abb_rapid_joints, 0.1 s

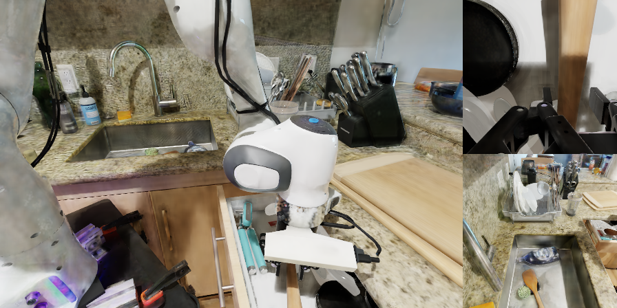R joints -17 27 -17 -139 28 163 -95, 365 -297 -96, 0 0 -100, -57 82 0, 46. Camera 48 -444 366, 62 63 -46, 71 -71 -1
MoveAbsJ [-17.3,27.1,-17.0,-139.4,28.0,163.3,-95.3], vmax, fine, tool0;
g_MoveTo 45.7;

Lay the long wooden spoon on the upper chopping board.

MoveAbsJ [-17.4,27.1,-17.0,-139.0,27.8,163.1,-95.6], vmax, fine, tool0;
g_MoveTo 5.6;
